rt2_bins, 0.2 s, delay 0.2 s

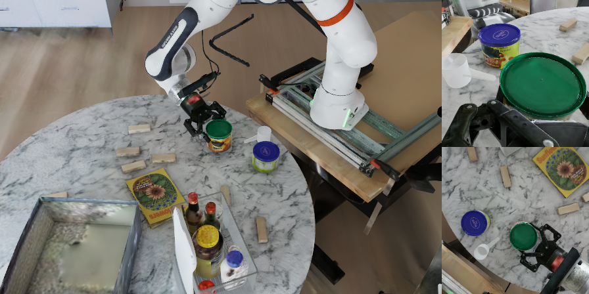R 400 -137 68, -11 91 -40, 99 11 -1, 84. Camera 984 607 1018, -42 -54 -73, -78 62 0

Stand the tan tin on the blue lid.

0 115 154 140 127 129 138 129
